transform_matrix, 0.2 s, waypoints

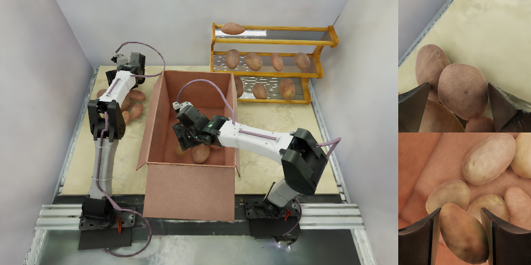R 252 -2 109, 46 36 -81, 47 -87 -12, 51. L 581 325 56, 41 75 -52, 65 -64 -41, 78. Camera -122 -17 859, 48 -4 -88, -6 -100 1
right matrix: 0.751 0.471 0.463 0.252 0.325 -0.874 0.361 -0.002 0.575 -0.121 -0.810 0.109; gripper: 0.051
left matrix: 0.640 0.651 0.409 0.581 0.175 -0.641 0.747 0.325 0.748 -0.406 -0.524 0.056; gripper: 0.078

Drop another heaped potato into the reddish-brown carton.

right matrix: 0.753 0.442 0.487 0.244 0.299 -0.890 0.345 -0.007 0.586 -0.114 -0.802 0.103; gripper: 0.072
left matrix: 0.652 0.644 0.401 0.580 0.175 -0.642 0.747 0.324 0.738 -0.417 -0.531 0.044; gripper: 0.036
